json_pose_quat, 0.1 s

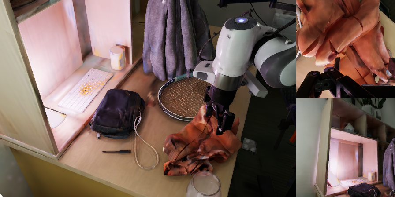R 484 96 137, 4 0 -100, -31 95 -1, 78. Camera 648 722 761, 5 -76 -65, -100 -7 0
{"arm": {"position": [0.484, 0.096, 0.137], "rotation": [0.022, -0.159, 0.987, -0.001], "gripper": 0.078}}

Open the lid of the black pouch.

{"arm": {"position": [0.491, 0.090, 0.184], "rotation": [0.028, -0.177, 0.984, -0.005], "gripper": 0.086}}
